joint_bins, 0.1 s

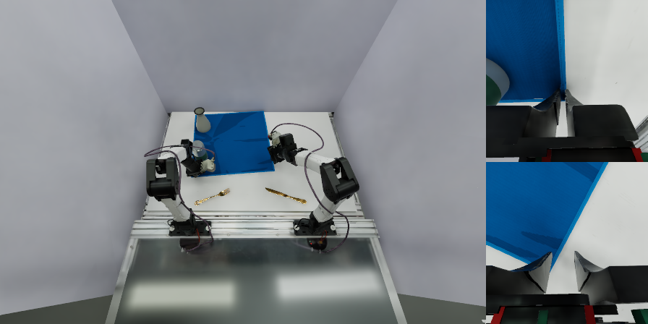R joints 22 98 56 -5 -5 -9, 385 -137 58, 58 33 -74, 54 -84 5, 40. L joints 3 100 58 -49 16 89, 290 311 16, 1 -28 -96, -100 -8 1, 8. Camera -181 43 972, 50 0 -86, 0 -100 0

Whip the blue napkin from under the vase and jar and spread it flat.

128 134 136 127 131 132 121 128 128 128 128 128 128 0
